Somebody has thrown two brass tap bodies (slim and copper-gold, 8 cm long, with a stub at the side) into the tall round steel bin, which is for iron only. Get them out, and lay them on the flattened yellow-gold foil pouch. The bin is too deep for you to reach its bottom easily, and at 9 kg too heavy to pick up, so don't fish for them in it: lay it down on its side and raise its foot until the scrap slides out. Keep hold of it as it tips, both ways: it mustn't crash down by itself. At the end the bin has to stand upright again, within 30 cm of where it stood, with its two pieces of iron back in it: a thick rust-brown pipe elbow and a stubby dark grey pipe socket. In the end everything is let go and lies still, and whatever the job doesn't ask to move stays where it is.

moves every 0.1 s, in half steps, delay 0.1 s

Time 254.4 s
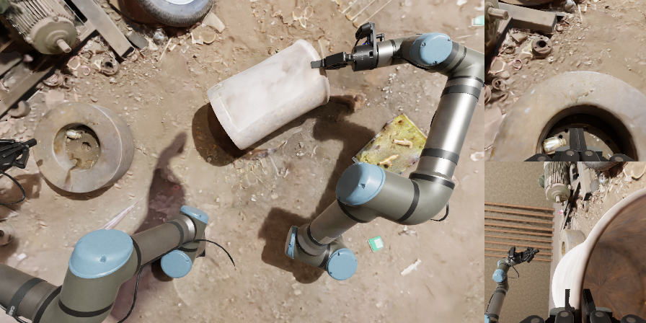C595 R548706311402518490517598508010 L322699249535581547582498442000

R490480495
R515510511502500500492
R512510509502500500491
R506504504502502500491
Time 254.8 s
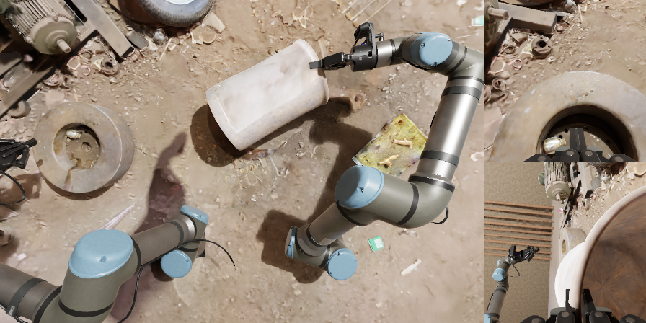C595 R547705311402519490518598508010 L322699249535581547582498442000

R510506505
R512508509
R508502504
R504498504
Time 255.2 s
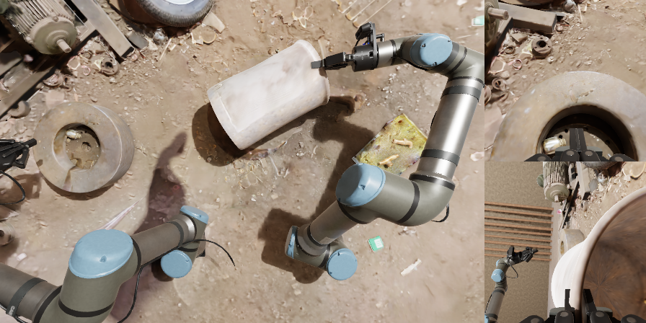C595 R549707311402519490518598508011 L322699249535581547582498442000

R502496502
R502494502
R502494502500500500517
R502494502500500500517
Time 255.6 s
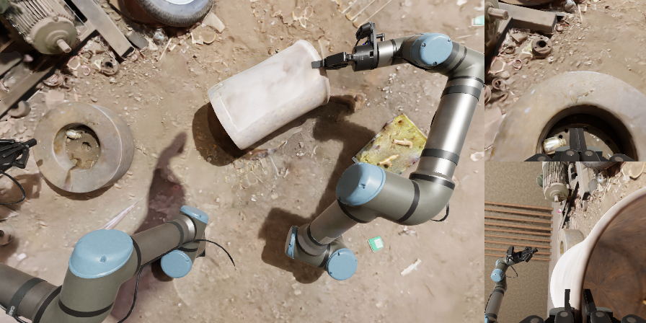C595 R549707311402519490518598508011 L322699249535581547582498442000

R502494502502500500517
R500498500500500500507
hold
hold
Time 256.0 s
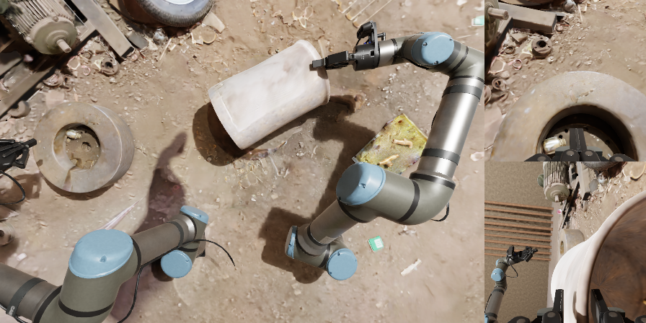C595 R549706312402519490518598508028 L322699249535581547582498442000

hold
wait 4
R500498502497500510500
R502498502493500520500
R504500504491500518500
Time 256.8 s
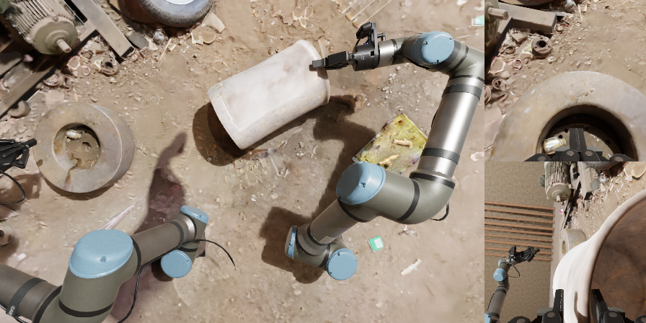C595 R549706312401513490513599507028 L322699249535581547582498442000

R506504504491500518500
R504504504489500521500
R504504504491500520500
R504504504495500510500
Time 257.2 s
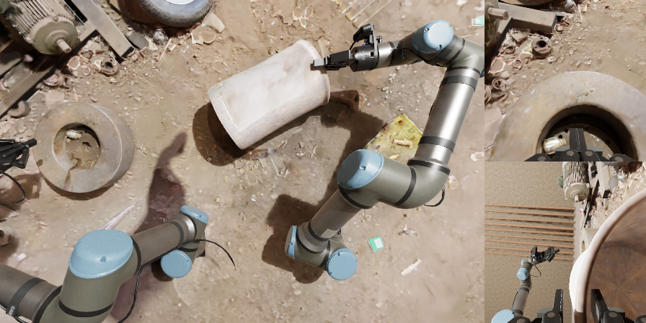C595 R549706312401502489502600501028 L322699249535581547582498442000

R502502502
R502504502
R502504500
R502504500
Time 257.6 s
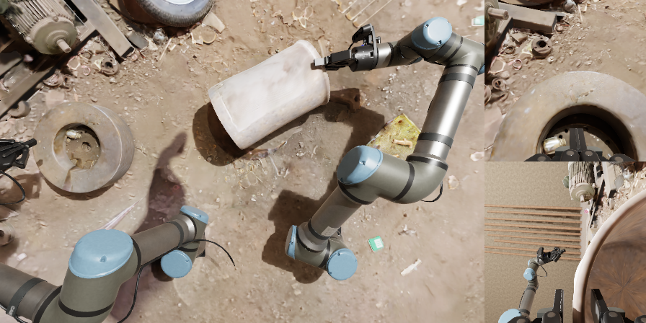C595 R550706312401500489500600500028 L322699249535581547582498442000

hold
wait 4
R500500500500500500472
R500500500500500500472
R500500500500500500474
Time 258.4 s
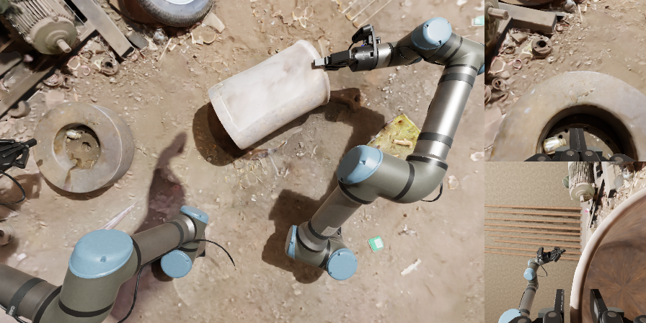C595 R550706312401500489500600500011 L322699249535581547582498442000

R500498500500500500490
R500500500500500500493
R500500500500500500493
R500500500500500500493
hold
R498498500
R498496500
R496496498
R496494498500500498493
R494492498
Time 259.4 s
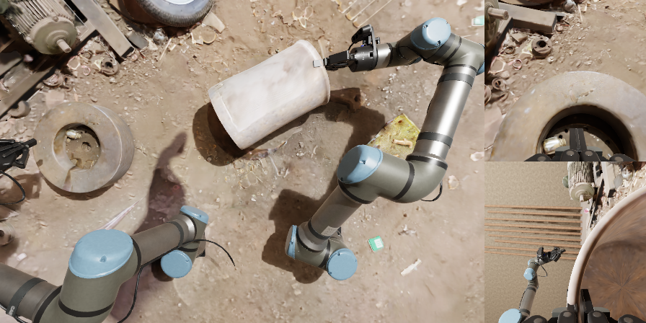C595 R550707312401500489500600500007 L322699249535581547582498442000

R492490496502500498493
R490486495504500498493
R488484493
R486480493502498496493
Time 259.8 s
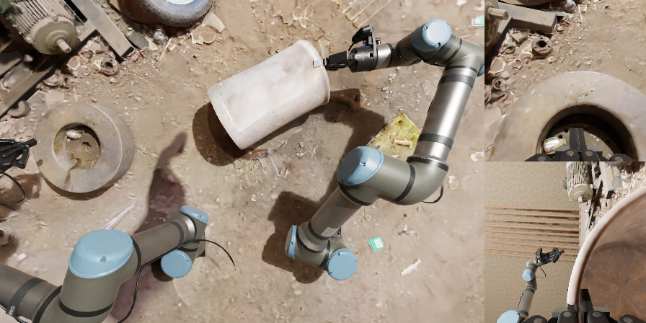C595 R549707312401501490501600500007 L322699249535581547582498442000

R486478491502498494493
R484478491502498494493
R485476489504500496493
R500500500500500500494
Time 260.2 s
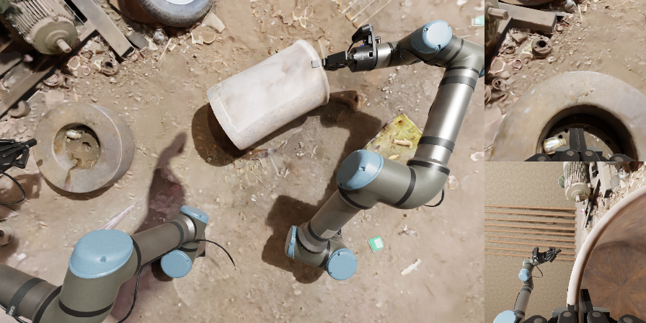C595 R549706312401503490503600501007 L322699249535581547582498442000

R500500500
R500502502
R506508504
R506508504
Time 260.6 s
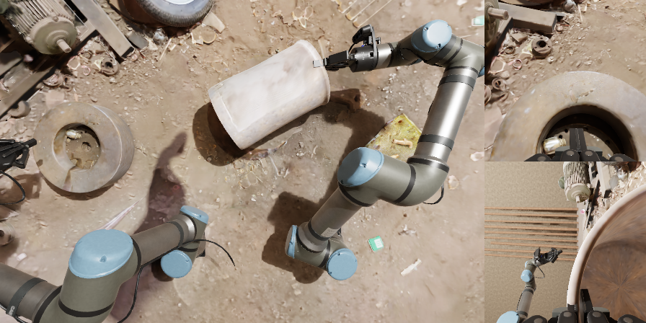C595 R550707312401502490502600500007 L322699249535581547582498442000

R506508504
R506508504
R506508504
R504504502
R500500500
R498498500
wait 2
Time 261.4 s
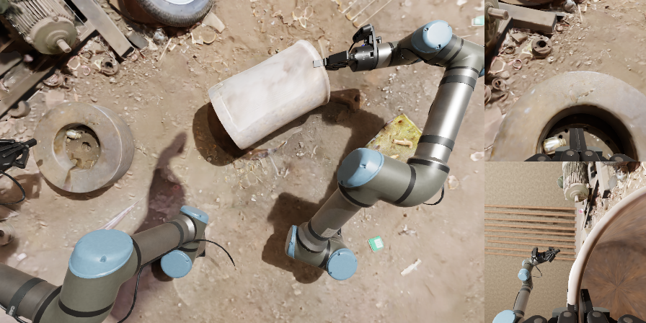C595 R550707312401503489503600501007 L322699249535581547582498442000

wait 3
R498496500500498502493
R498496500
R498496498
R496496498
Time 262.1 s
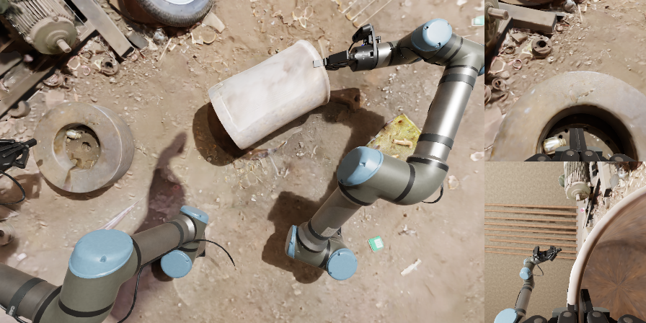C595 R550707312401502489502600501007 L322699249535581547582498442000

R496496498
R496494498
R496494498
R496494498
R494494498500500502493
R494492498
R494492498
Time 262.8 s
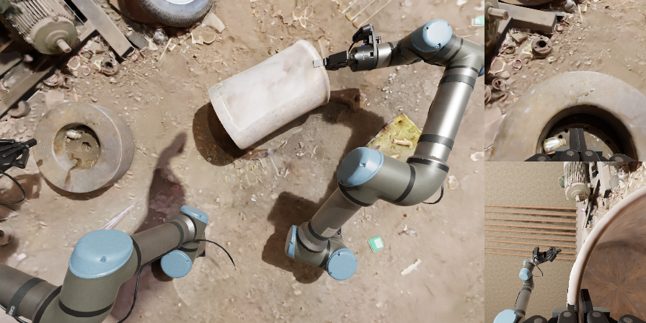C595 R550707312401502490502600501007 L322699249535581547582498442000

R494492496
R494492496
R494492496
R494492496
R494490496
R492490496
R492490496
R492490494
R492490494
R492488494
R492490496
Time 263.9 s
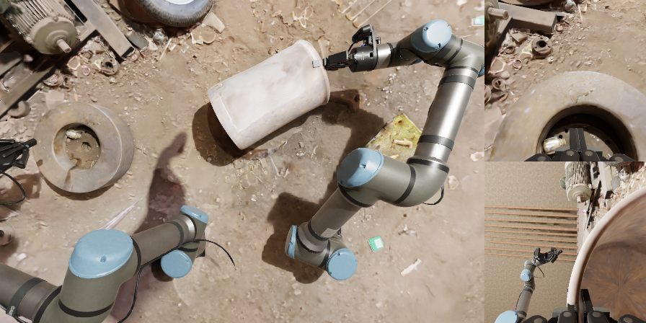C595 R549706312401502490502600501007 L322699249535581547582498442000

R492488496
R490488495
R490488493
R490488493
R490488493502498498493
R490488493
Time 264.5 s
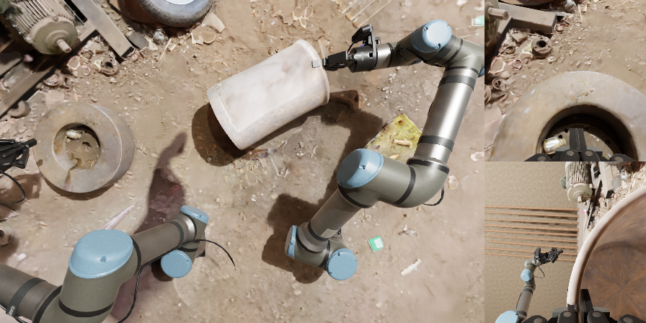C595 R548705312401502490502600501007 L322699249535581547582498442000

R490488493
R490488493
R490488493500498498493
R488486493
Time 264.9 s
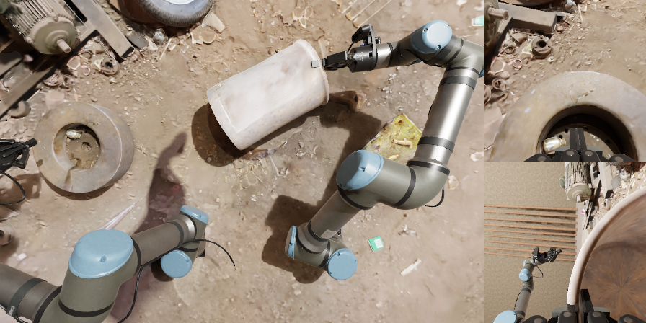C595 R548705311401503490503600502007 L322699249535581547582498442000

R488486493
R490486493502498498494
R490486493
R488486493
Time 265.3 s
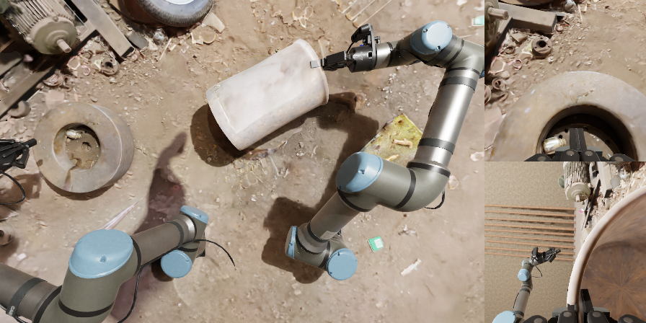C595 R547703311401505490504600502007 L322699249535581547582498442000

R500500500
R500500500500500500494
R498498500
R500498500
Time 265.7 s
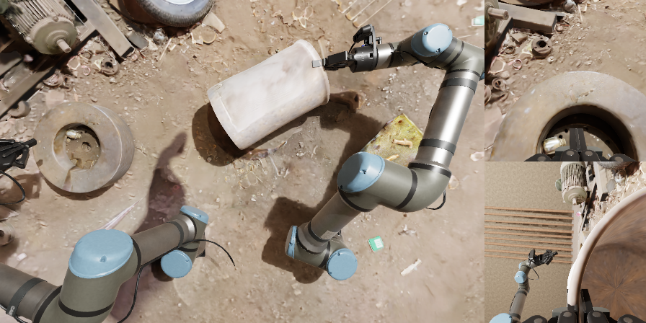C595 R548706312401505491505600502007 L322699249535581547582498442000

R508506504
R506504504
R506500504
R512508507500494502494
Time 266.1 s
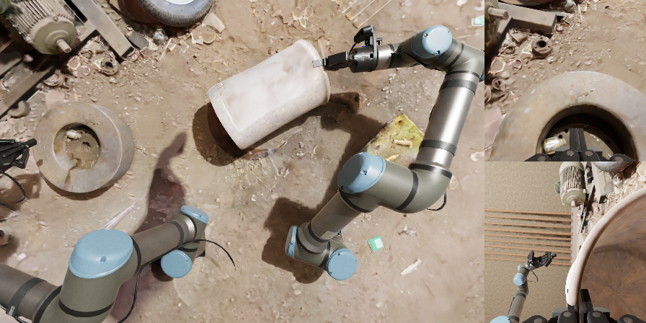C595 R549707312400505492505600502007 L322699249535581547582498442000

R512508507502494500493
R514508505502494500493
R514508505502494500493
R512508507
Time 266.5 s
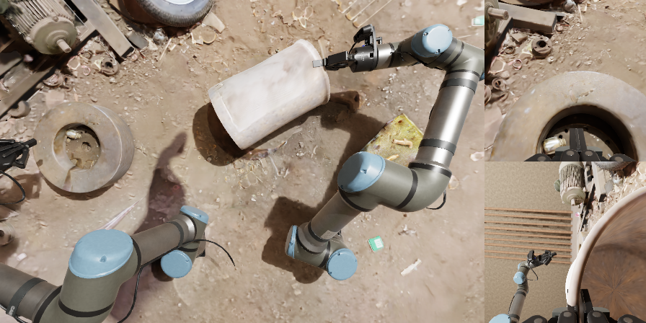C595 R549707313401506492505600502007 L322699249535581547582498442000

R514504505
R514508503
R512508503
R512508505
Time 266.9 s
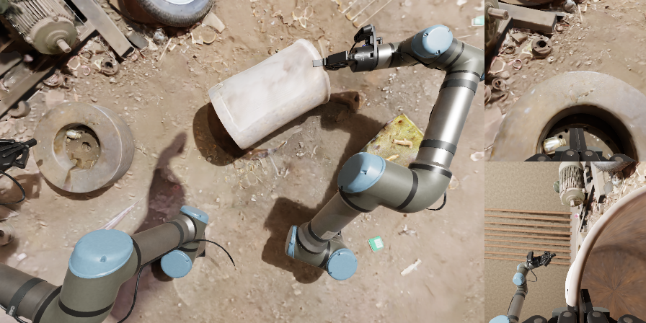C595 R549707313401506492506600502007 L322699249535581547582498442000

R512508503
R510508503
R510508503
R510510503
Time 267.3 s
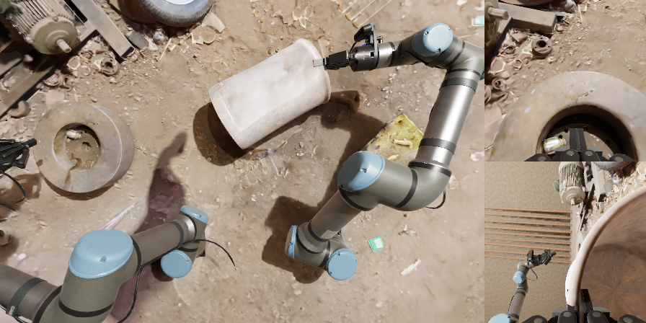C595 R550707313401506491506600502007 L322699249535581547582498442000

R510508503
R508508502
R508508502
R510508503
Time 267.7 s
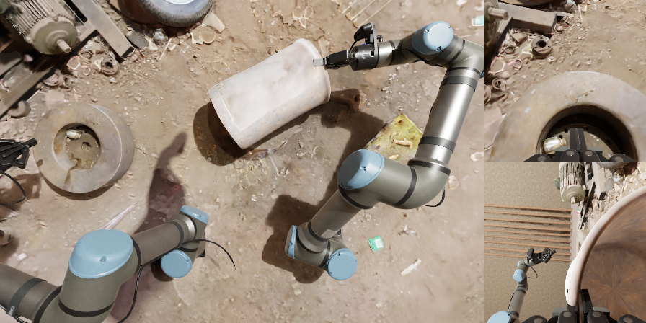C595 R550707313401506490506600502007 L322699249535581547582498442000

R510508503
R508508502
R508508502
R508508504
R508508502
R504504502
R498498500
R496496498
R496496498
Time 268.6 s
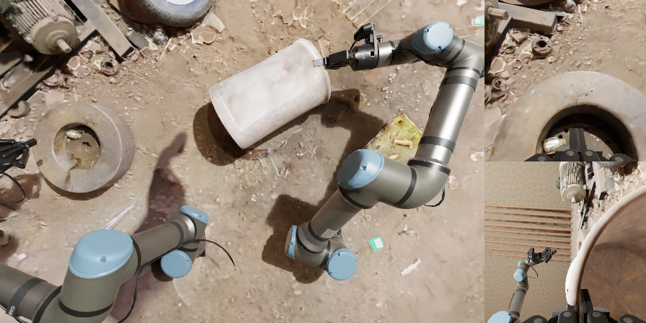C595 R550707313401506490505600503007 L322699249535581547582498442000

R496496498
R496496498
R496496498
R496496498
R496496498
R496496498
R496496498
R496496498
R496496498
R496496498
R496496498
R496496498
R496496498
R496494498
R494492496
R492490496500498498493
R492490496
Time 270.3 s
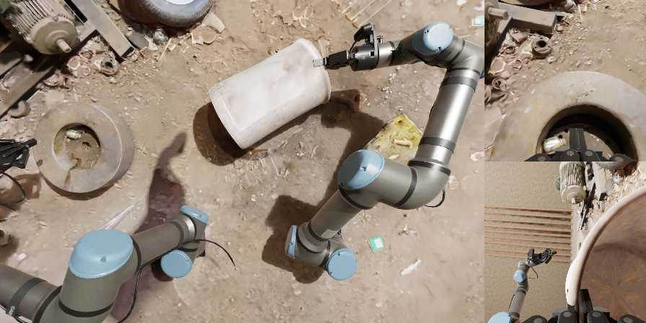C595 R550707313401506491506600503007 L322699249535581547582498442000

R494492496
R494492496
R494492496
R496492496
R496492496
R496492496
R494492496
R494492496
R496492496
R496494496
R496494496
R496494496
R496494496
R494492496
R492490496
R492488494
R490488493502498498493
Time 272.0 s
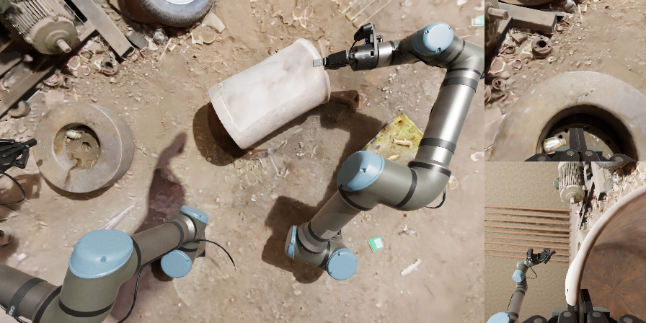C595 R549706313401507490506600503007 L322699249535581547582498442000

R490486493
R490486493
R488486493502498498494
R488486493
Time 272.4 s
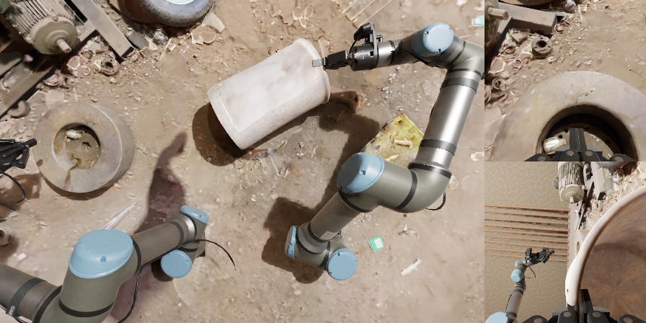C595 R548705312401508490508600504007 L322699249535581547582498442000

R486484493502500496494
R486484493
R486482491502500496494
R486484491
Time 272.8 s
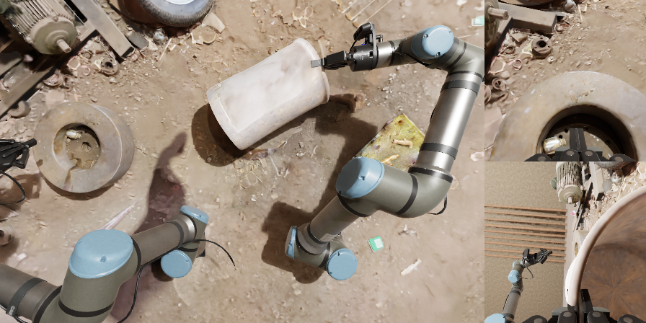C595 R547704311401510491510599505007 L322699249535581547582498442000

R484482491502498496494
R484482491
R482480491502498496494
R483480489502498496493
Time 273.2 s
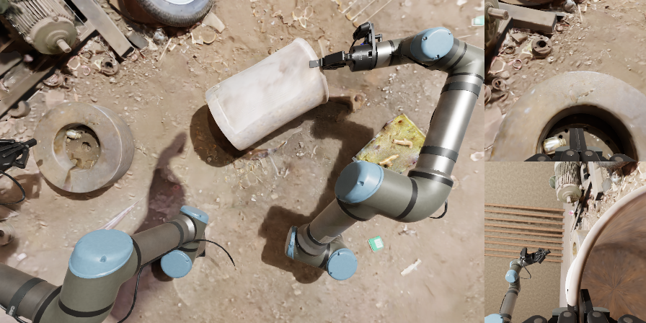C595 R545702310401512491512599506007 L322699249535581547582498442000

R483480489502498494493
R483480489502498494493
R483482489502498494493
R481480489504498496493
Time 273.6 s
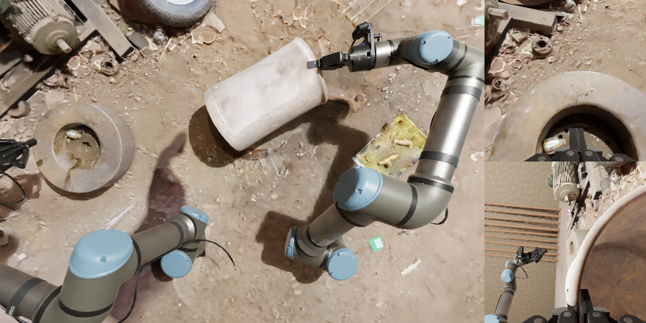C595 R543699309402516491515599507007 L322699249535581547582498442000

R481480489504498496493
R481480489504500494493
R481480489502500494493
R479480489502500494493
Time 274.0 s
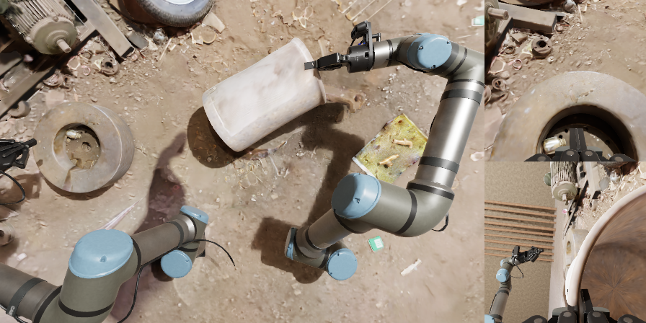C595 R541697308402519491518598510007 L322699249535581547582498442000

R479480489502498496493
R479480489504498494494
R479480489504498494493
R477480487504498494493
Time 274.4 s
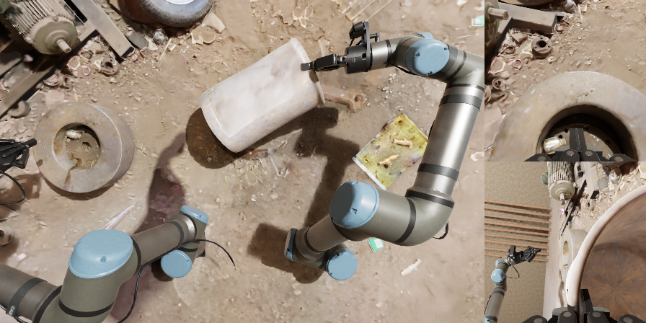C595 R537694306403523491522597512007 L322699249535581547582498442000

R477480487502498494493
R477480487502500494493
R477480487504500494493
R477482487504500494493
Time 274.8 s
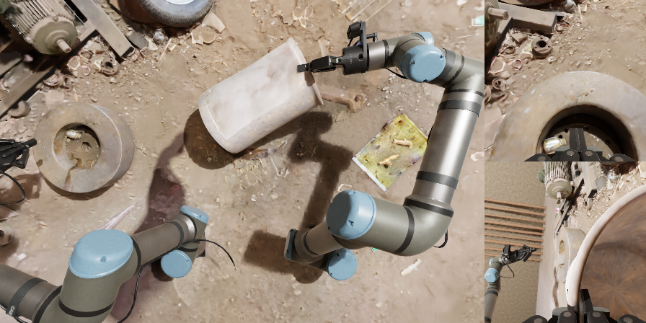C595 R534691304404527492525596513007 L322699249535581547582498442000

R475482487504498492493
R475482487502498492493
R475480487504498492493
R475482487504498494493
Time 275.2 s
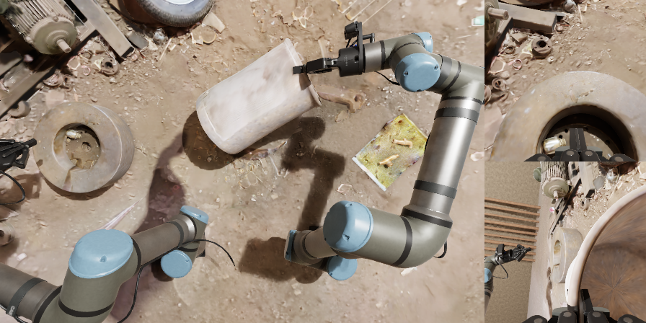C595 R530688302405532493530594516007 L322699249535581547582498442000

R473482485504498494493
R473482485504498494493
R473482485504500492493
R475484485502500492493
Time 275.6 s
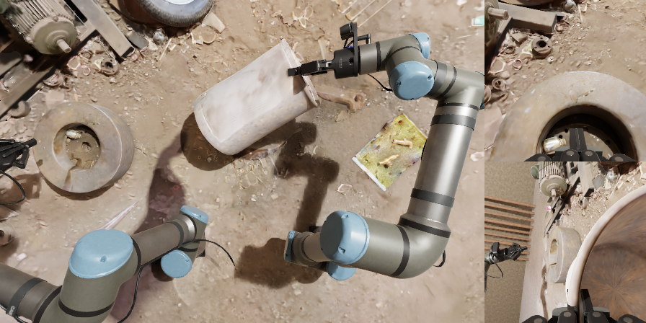C595 R527686300407535493533592518007 L322699249535581547582498442000

R481488489
R483488489502498496494
R482490491502498496494
R479488489504498494494
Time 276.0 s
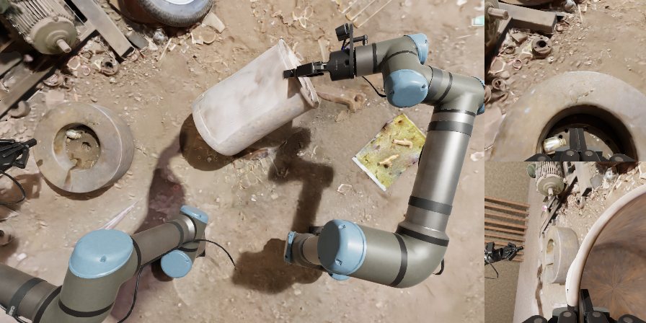C595 R523684298408539494537591520007 L322699249535581547582498442000

R486492493
R486492493
R488492493500498498493
R484492491502498496493
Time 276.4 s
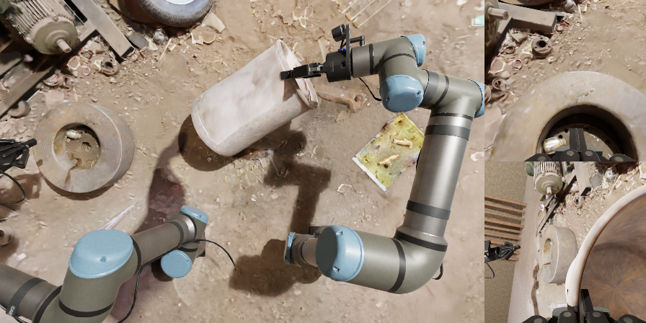C595 R522683297409540494539590521007 L322699249535581547582498442000

R484492491
R488492493
R488494493500500498493
R490494493
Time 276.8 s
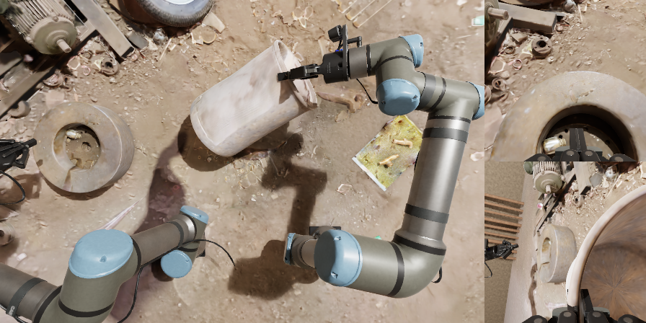C595 R520682296409542495540589522007 L322699249535581547582498442000

R488494493502500496493
R490494495
R490494495
R490496495
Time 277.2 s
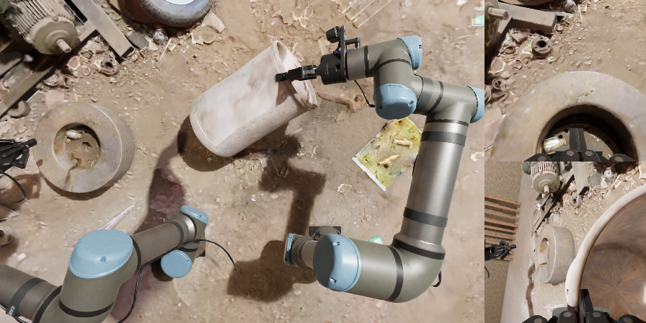C595 R519681296410544495542588522007 L322699249535581547582498442000

R490496495500498498493
R492496496
R494496496
R494496496
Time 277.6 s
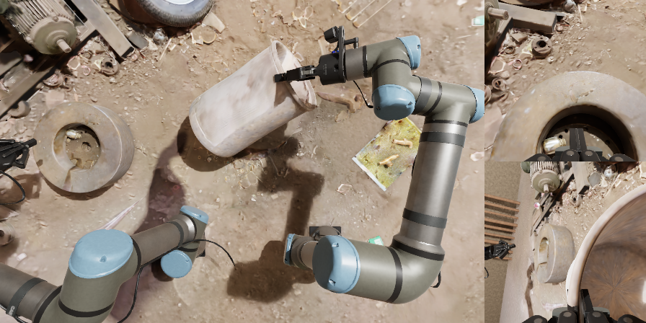C595 R518681295411544495542588523007 L322699249535581547582498442000

R492496496502500498493
R492496496
R492496496
R492496496
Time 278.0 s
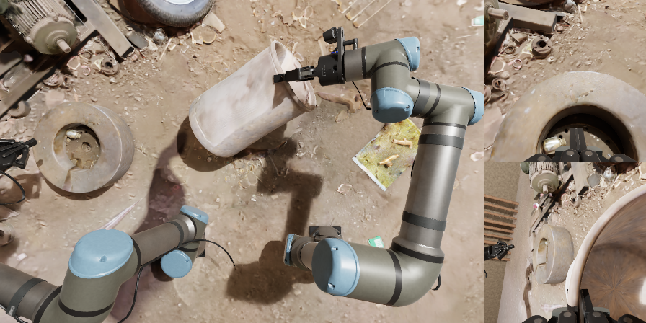C595 R517680295411545496543587523007 L322699249535581547582498442000

R492496496
R492496496500498498493
R492496496
R494496498
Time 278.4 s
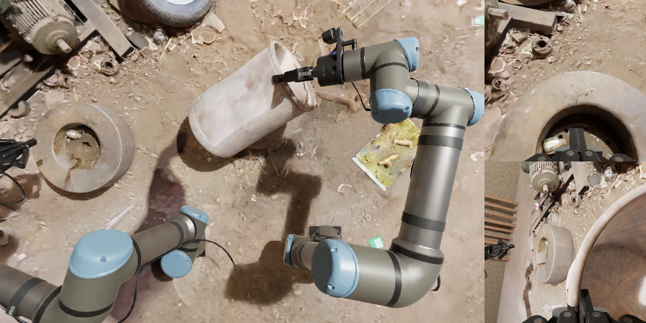C595 R516680294411546496544587523007 L322699249535581547582498442000

R496498498
R496498500
hold
hold
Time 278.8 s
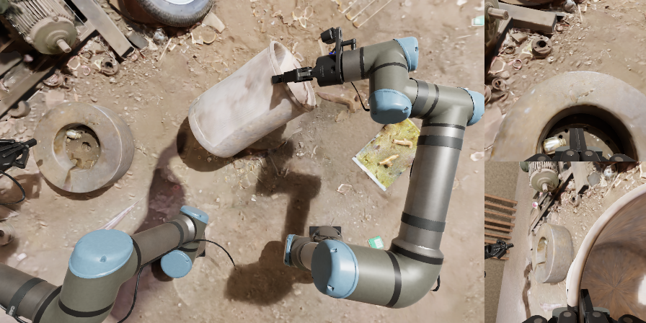C595 R516680294411546496544587523007 L322699249535581547582498442000

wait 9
R492496496502498498493
R486494493504498496493
R479490489504500494493
R475490487502500494493
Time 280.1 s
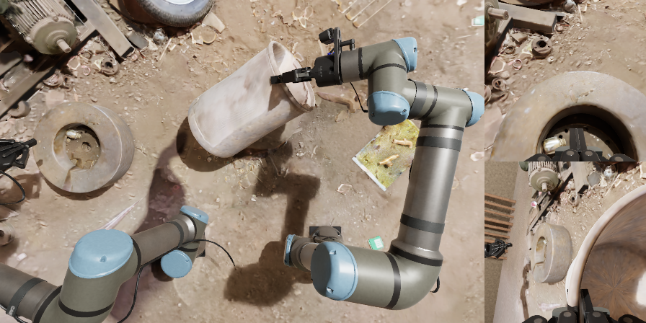C595 R515679293412547496545586525007 L322699249535581547582498442000

R473488485502500492493
R471488484504498492493
R481492489504498494493
R479492489504498494493
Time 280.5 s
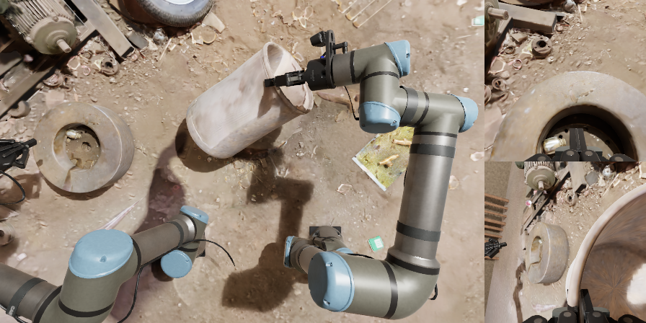C595 R510677291414551497549583526007 L322699249535581547582498442000

R479492489502500494493
R477492487502500494493
R479492489502500494494
R477492487504498492493
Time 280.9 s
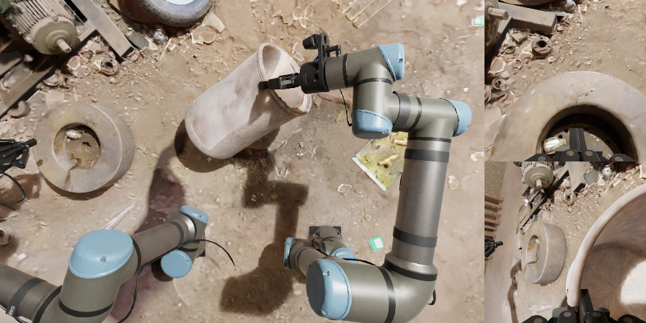C595 R507676289416555499552581528007 L322699249535581547582498442000

R475492487504498494493
R475492487504498494493
R475492487504500492493
R475494487504500492494
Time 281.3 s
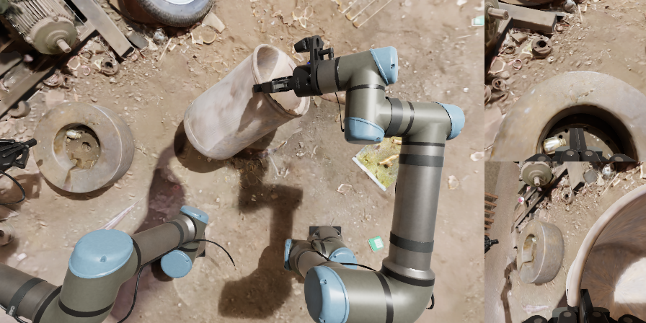C595 R503675287418558500555578530007 L322699249535581547582498442000

R477494487504500492493
R475494487504498494493
R477494487502498494493
R477496487502498494493
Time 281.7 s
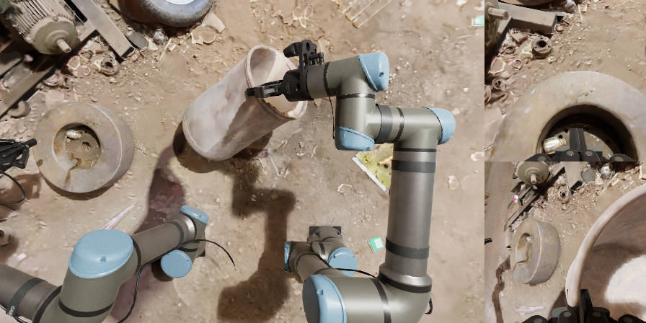C595 R498674284421561501558575532007 L322699249535581547582498442000

R475496487502500492493
R475496489504500492493
R475496489504500492493
R477496489504500492494
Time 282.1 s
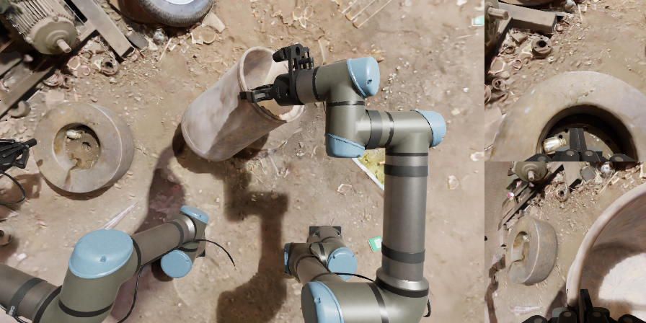C595 R494673282424565503561571533007 L322699249535581547582498442000

R477498487504498494493
R477498487504498494493
R475498487504498492493
R477498489502500492494
